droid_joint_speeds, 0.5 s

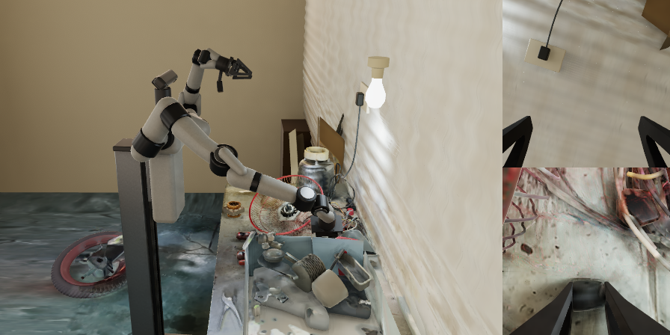R joints -53 19 -32 -34 -12 -17 -78, 578 -200 17, -1 48 -88, 100 8 4, 25. L joints 30 83 128 -128 25 -46 -87, 273 242 498, 93 -2 -36, -9 95 -31, 89. Camera 475 -1756 837, -9 94 -34, 100 10 0

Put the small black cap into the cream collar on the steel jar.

[-0.04, 0.03, -0.07, 0.00, 0.09, 0.01, 0.01, 1.00, 0.00, 0.00, 0.00, 0.00, 0.00, 0.00, 0.00, 0.01]
